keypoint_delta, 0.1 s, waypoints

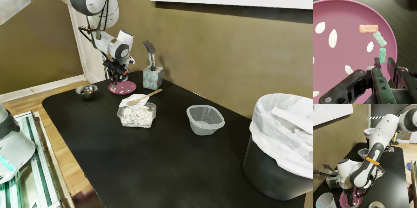R -259 477 941, -31 94 11, -92 -33 24, 18. Camera 519, 3 56 83, 100 -5 0

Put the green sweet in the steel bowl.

R500508505487496499496497494
